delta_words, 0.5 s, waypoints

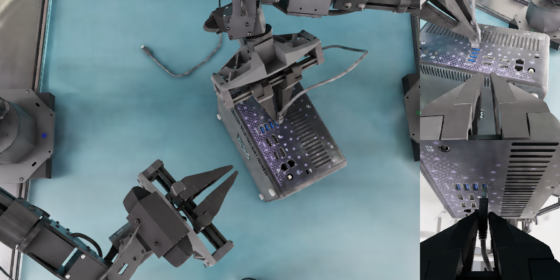R 84 545 155, 28 79 -55, 89 1 46, 7. L 9 520 57, 73 25 64, 66 -1 -75, 5. Camera 793, -3 98 20, 100 3 0

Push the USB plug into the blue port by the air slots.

R down 11 near 1 tipaway 0 close 7 L right 0 tipaway 0 open 1
